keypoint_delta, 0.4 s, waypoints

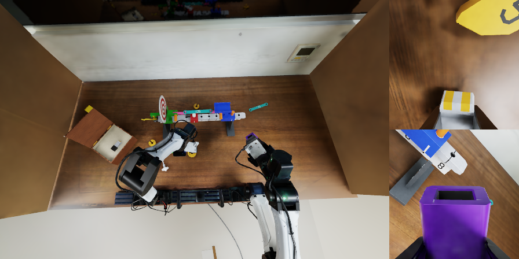R 261 662 182, -3 52 85, 70 -59 39, 38. L -102 882 201, -18 98 2, 5 3 -100, 21. Camera 909, -1 94 35, 100 1 0

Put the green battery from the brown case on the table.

R501500500506492504490506495 L497518499495498504496500480
